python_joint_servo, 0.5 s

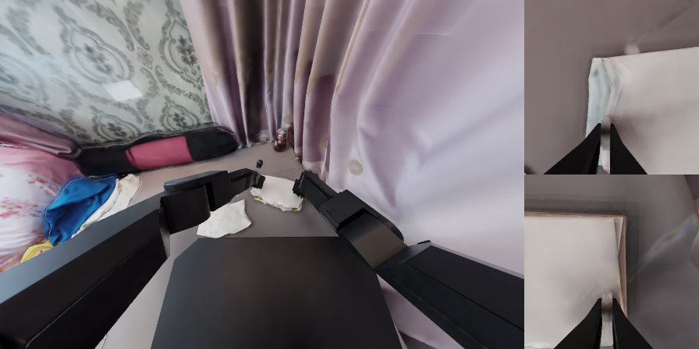R joints -26 5 33 -43 -41 -37 60, 533 -171 43, -3 1 -100, -39 -92 0, 9. L joints 42 -3 -85 29 70 8 -30, 610 55 47, 30 -17 -94, -38 -93 4, 9. Torso joints 328. Base. Camera 221 24 757, 53 1 -85, -1 -100 -1
right.servo_j([-0.462, 0.092, 0.576, -0.751, -0.723, -0.653, 1.038])
right.gripper.move(0.009)
left.servo_j([0.733, -0.046, -1.475, 0.506, 1.223, 0.142, -0.520])
left.gripper.move(0.009)
torso.move(0.328)
base.move(0.000, 0.000, 0.000)

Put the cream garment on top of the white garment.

right.servo_j([-0.455, 0.114, 0.601, -0.889, -0.692, -0.754, 1.164])
right.gripper.move(0.000)
left.servo_j([0.749, -0.116, -1.475, 0.724, 1.223, 0.296, -0.603])
left.gripper.move(0.000)
